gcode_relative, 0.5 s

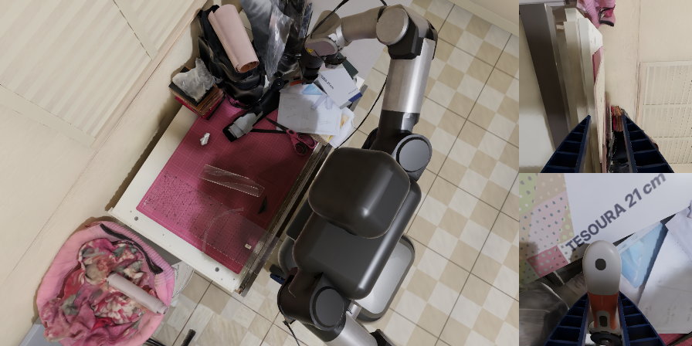R 341 -436 44, 4 3 -100, -62 78 0, 29. L 53 243 20, 100 4 0, 0 0 100, 36. Camera 182 133 1205, 9 -15 -99, -85 -52 0

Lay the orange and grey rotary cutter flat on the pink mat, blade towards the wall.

T1 G91 G1 X-28.6 Y91.2 Z38.4 A1.3 B-1.5 C-10.3 S0.0
T2 G91 G1 X0.0 Y0.0 Z0.0 A0.0 B0.0 C0.0 S36.5
